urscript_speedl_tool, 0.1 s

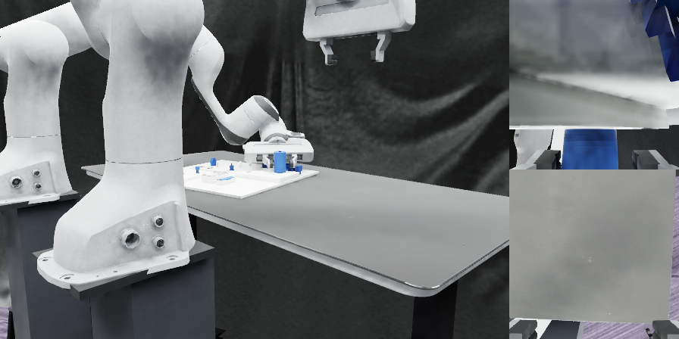R 172 -64 750, 0 100 0, 70 0 -71, 78. L 74 191 1155, 7 34 -94, 100 0 7, 47. Camera 235, 0 18 98, 100 0 0

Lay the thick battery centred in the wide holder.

speedl(in_tool([0.000, 0.000, 0.000, 0.00, 0.00, 0.00]), a=5) # right
rq_move(1) # right
speedl(in_tool([0.000, 0.000, 0.000, 0.00, 0.00, 0.00]), a=5) # left
rq_move(97) # left
